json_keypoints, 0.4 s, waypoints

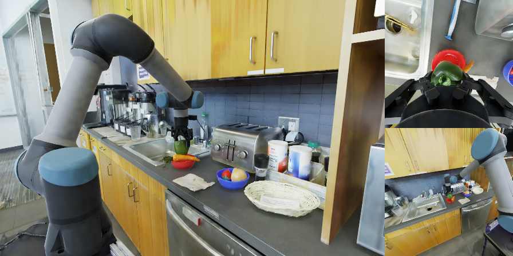R 556 321 119, -1 0 -100, 17 -98 0, 76. Camera -55 -538 416, 61 77 -19, 78 -63 -2
{"arm": {"points": [556.5, 321.2, 239.4, 547.5, 368.3, 119.3, 564.1, 273.5, 119.5]}}

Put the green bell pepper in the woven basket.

{"arm": {"points": [549.2, 315.8, 254.0, 544.5, 343.0, 133.8, 554.1, 287.5, 134.1]}}
